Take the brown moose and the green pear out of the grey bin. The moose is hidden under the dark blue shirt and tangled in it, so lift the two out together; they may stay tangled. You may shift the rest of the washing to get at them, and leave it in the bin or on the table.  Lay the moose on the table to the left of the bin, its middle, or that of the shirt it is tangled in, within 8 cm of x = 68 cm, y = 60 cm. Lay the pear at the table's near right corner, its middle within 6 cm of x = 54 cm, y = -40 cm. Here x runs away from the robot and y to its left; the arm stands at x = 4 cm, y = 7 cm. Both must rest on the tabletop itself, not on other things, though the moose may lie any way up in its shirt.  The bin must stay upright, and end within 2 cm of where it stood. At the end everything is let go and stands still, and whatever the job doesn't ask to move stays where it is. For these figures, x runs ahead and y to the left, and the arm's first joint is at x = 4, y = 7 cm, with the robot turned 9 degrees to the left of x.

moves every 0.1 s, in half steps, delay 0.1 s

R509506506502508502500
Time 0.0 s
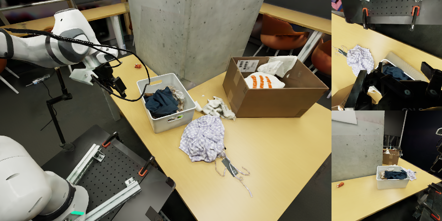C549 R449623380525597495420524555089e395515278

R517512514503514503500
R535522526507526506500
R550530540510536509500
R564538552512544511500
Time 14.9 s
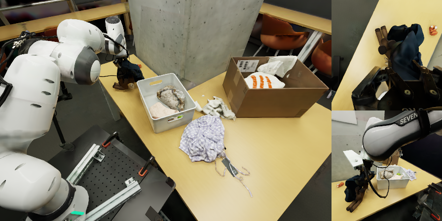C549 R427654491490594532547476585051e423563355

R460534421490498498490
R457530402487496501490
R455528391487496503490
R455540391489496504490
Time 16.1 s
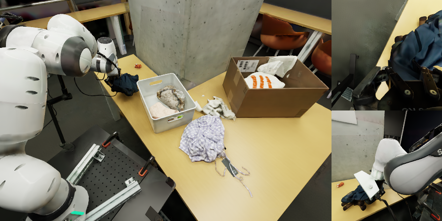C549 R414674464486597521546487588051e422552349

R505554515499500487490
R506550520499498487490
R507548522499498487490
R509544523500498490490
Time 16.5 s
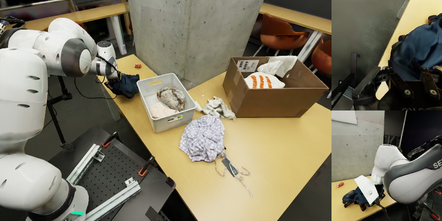C549 R413679463488597519547488588051e421554351

R509542523500498490490
R509542523500498490490
R509542523500498490490
R507542522499498487490
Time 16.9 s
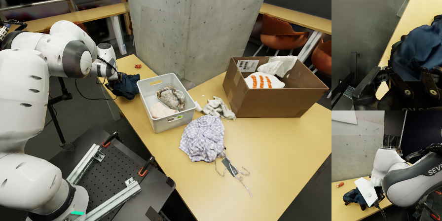C549 R413682463490598518547489588051e420556352

R506536520500496490490
R506530520500496490490
R506528518500496492490
R509526516500496492490
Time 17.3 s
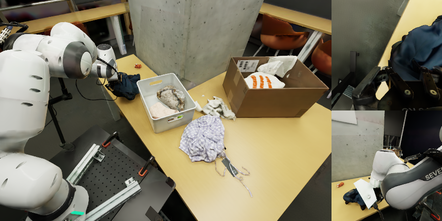C549 R413684464491598518547489588050e419558353

R509526516500496492490
R507526516500496492490
R505524513499498494490
R502520509
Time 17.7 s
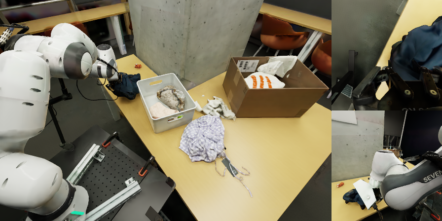C549 R414685465493598518546487588050e419559354

R501514504
R502506500
hold
R500494498
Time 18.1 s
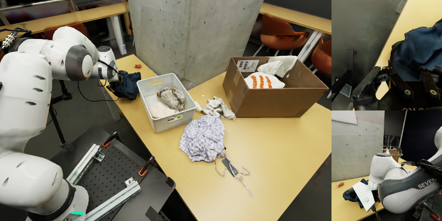C549 R414688466494598518545487588050e418562355

R500492498
R498492498
R499492496
R499494496
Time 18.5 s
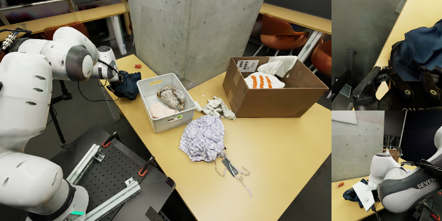C549 R414688466494598518545487588050e418562355

R499494496
R499494496
R499494496
R499494496500500500539
R499494496500500500539
R499494494500500500539
R499496494500500500530
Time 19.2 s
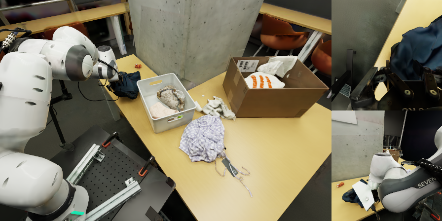C549 R414688467494598518545486588059e418562355

R501478488498500500520
R502458484498500500511
R505418477
R511386470
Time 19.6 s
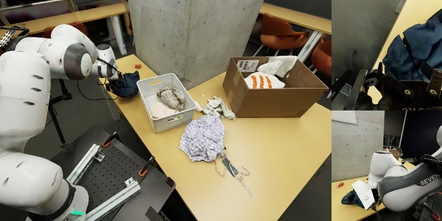C549 R414684466494598518545486588089e418559354

R526368457
R540362443
R561376430
R575394421
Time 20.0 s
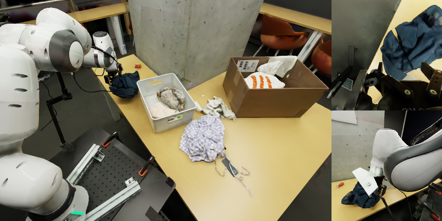C549 R420665463497598518546485588089e419547346

R577422423501496506500
R573444431501496506500
R563456438501496506500
R536474459501496506500
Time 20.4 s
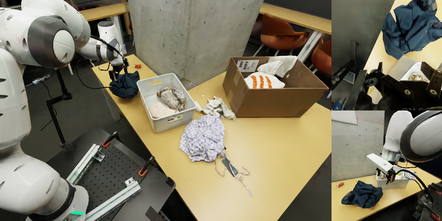C549 R433653454497598518546486587089e422537336

R538478468501496506500
R546482469501498504500
R559480468499498504500
R573484467497500503500
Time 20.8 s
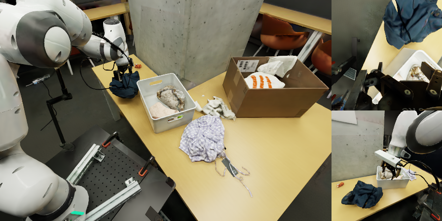C549 R443649447497599516547487587089e424533331

R579488469494502501500
R556494480
R556500488496502501500
R561504491494502499500
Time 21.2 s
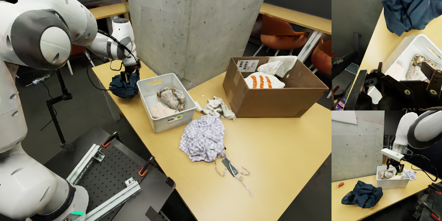C549 R454647440499599512550490586089e426532328

R578508491493504496500
R590512494491504496500
R597518496491504494495
R598524500491502494495
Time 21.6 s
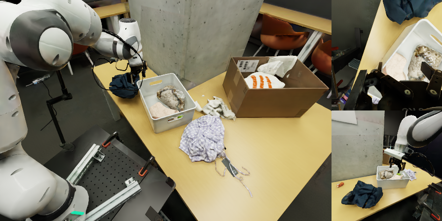C549 R464647435501600507553493584088e428532328

R598528504491502494495
R597530506489502495500
R599530506489502495500
R601530507489502493500
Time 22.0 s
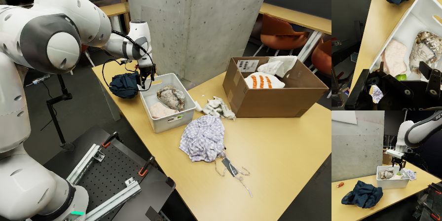C549 R478649431504600501557497582082e431535330

R601530507491502494500
R601530507491502494500
R600532504489502493500
R600534504489502493500
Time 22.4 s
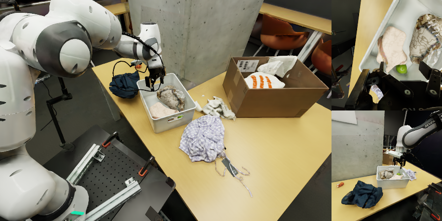C549 R492652428507600495561500580082e435539333

R600538504489502493494
R598542504489502493494
R598548504493500496500
R593550505
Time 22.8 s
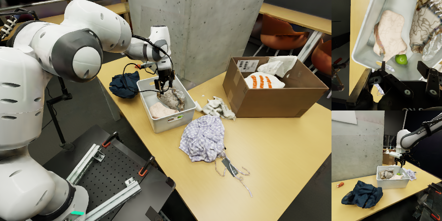C549 R503654424510599489564502577076e439544336

R572542510
R563540510500494500500
R553536512502492500500
R548534513502492500500
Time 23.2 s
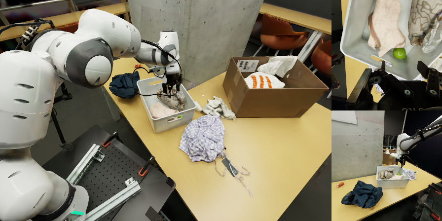C549 R515659421510599487566503575076e444550338

R544532512502492500500
R535528516502492500500
R531528517502492500500
R527526518502492500500
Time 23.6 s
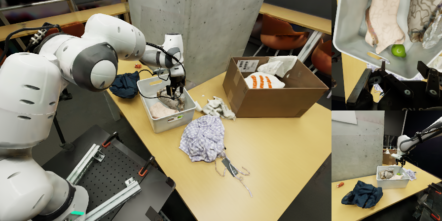C549 R519661420510599487565504576076e446552338

R527526518502492500500
R527526516502492500500
R529528515502494500500
R529528515502494500500
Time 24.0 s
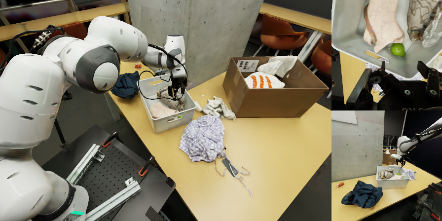C549 R522663419510599487565504576076e448554338

R525524516502492500500
R518522519502492500500
R514518520502492500500
R512518521502492500500
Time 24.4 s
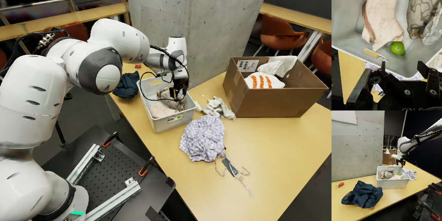C549 R524664418510599486565504576076e449555339

R512516521502492500500
R510516519502494500500
R509516516
R505512513
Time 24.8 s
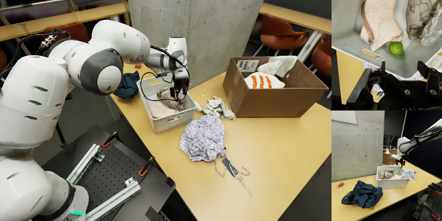C549 R525665420511599487564503577076e449557339

R504508509
R501502506
R499498504
R498496502
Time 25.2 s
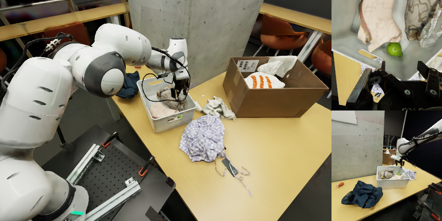C549 R526667421511599487563503578076e450559340

R496496499
R495498497
R495498497
R497498495
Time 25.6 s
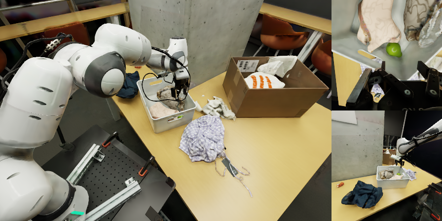C549 R526666422511599488563503578076e450559340

R497498495
R497498495
R497498495
R498520491
R499542487
R502568484
R507588485
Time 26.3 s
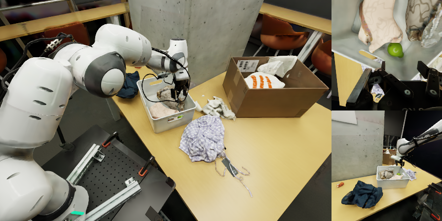C549 R525669420510599486563504577076e450560341

R512600491
R516604493505498497500
R517604498507498497500
R518602500507498497500
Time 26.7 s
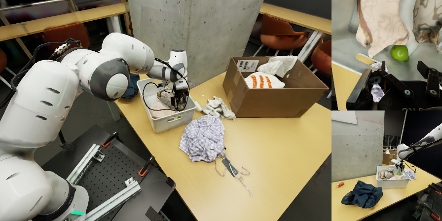C549 R525682417509599485563506577076e452564342

R516572504505498497500
R517564506505500497500
R518556510505500495500
R519554515507500495500
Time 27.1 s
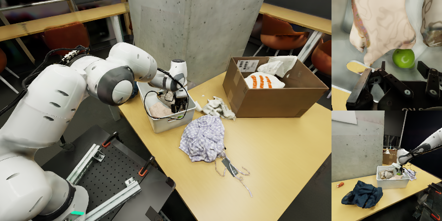C549 R526693414509599485563506577076e454570343

R519554515507500495494
R519550515507500497494
R519544515505500497500
R517536516505500497500
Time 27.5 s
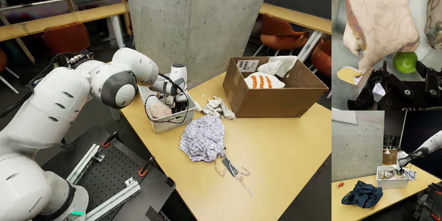C549 R526699413509599485563506577070e455573344

R515532516505498497500
R513534513505498497500
R514534511505498497500
R516534512507500497500
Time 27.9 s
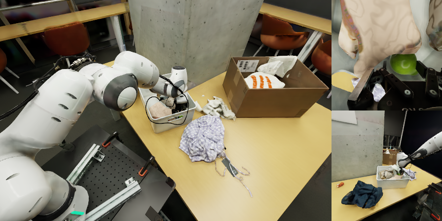C549 R527703414509599485563506577071e455577344

R514532511507500497500
R512530511505500497500
R510528510505498497500
R508526510
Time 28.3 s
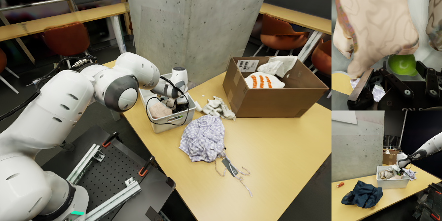C549 R528703414509599486563505577071e456578344

R508526510
R508526510
R508526510
R508526510
R508526510
R508526510
R508526510
R508526510
R508526510
R508526510
R506514510500500500500
R504504511497500503500
R502504509494502507500
R501504506492502508500
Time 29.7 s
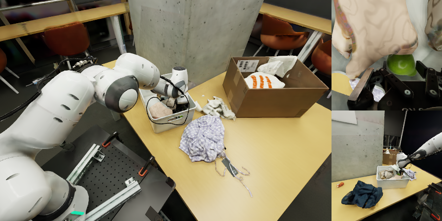C549 R528704414509599485563506577071e456579344

R501506506494502507500
R501510506
R501514504
R502516502
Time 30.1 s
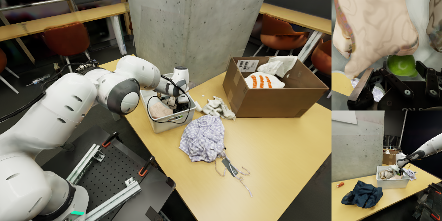C549 R528705414507598482563509577071e456582345

R502512502
R501506504
R501502504
hold
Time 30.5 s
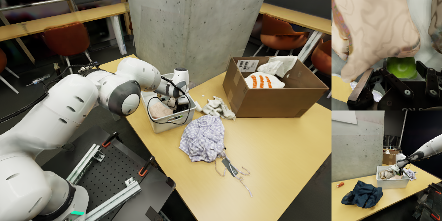C549 R528706414506598482563510577071e457584345

hold
hold
hold
hold
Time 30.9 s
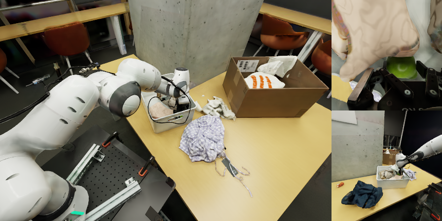C549 R529706414506598482564510576071e457585345

hold
hold
hold
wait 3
R498498498498500500460
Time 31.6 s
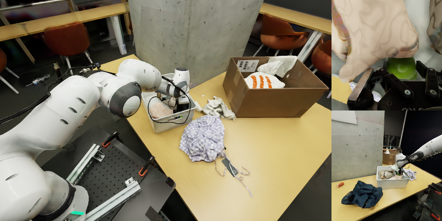C549 R528707415505598482564510576071e457585345

R498498498498500500460
R500498498498500500460
R500498500500500498460
R500498500500500498460
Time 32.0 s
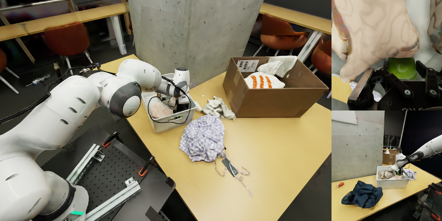C549 R528707414505598482564511576070e457585345

hold
R494484499
R490470498
R484456498
R479444495
R475436492
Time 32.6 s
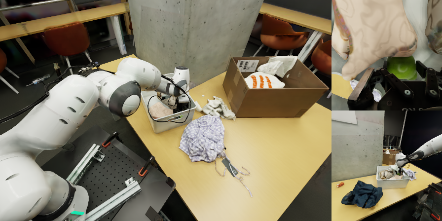C549 R528704415505598483563510577070e457583345

R474432488
R471414485
R470398481
R466370480
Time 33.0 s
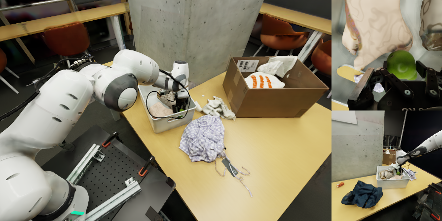C549 R527695417506598484563509577070e455575344

R464348477
R462334477
R463330475
R472340451
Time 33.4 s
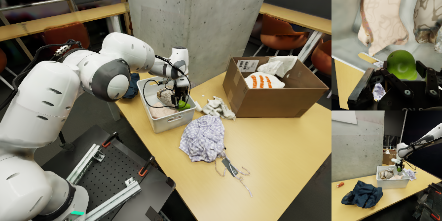C549 R525678417506598483563509577070e452564342

R481354428
R497402403
R512444386
R520476377
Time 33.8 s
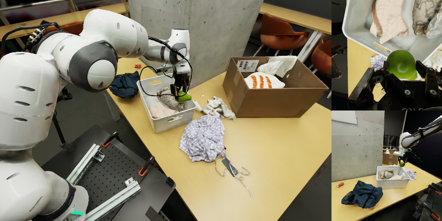C549 R524654411506598483564509577070e448549335

R516494403
R520504412
R523506415
R527508408
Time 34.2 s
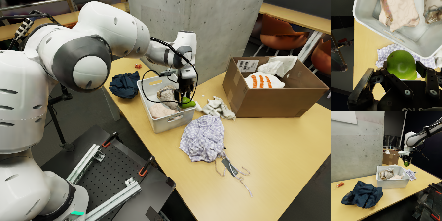C549 R527653397504598481564512576070e448543329

R524504421
R527502418
R527500416
R531502407501496494490
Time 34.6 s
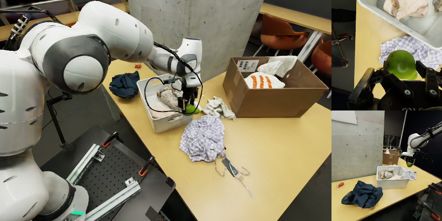C549 R532655386503598481564512576070e449541325

R526500422501498494490
R526502420501498494490
R527502416501498494490
R531504409501496494490
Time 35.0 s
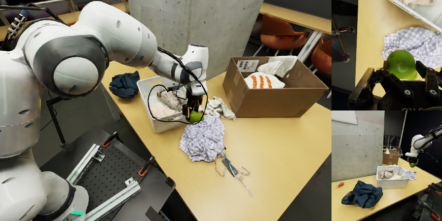C549 R536656377503598481564513576070e449539321

R526502422503496495490
R528504420503498495490
R529504418503498495490
R531508411501498494490
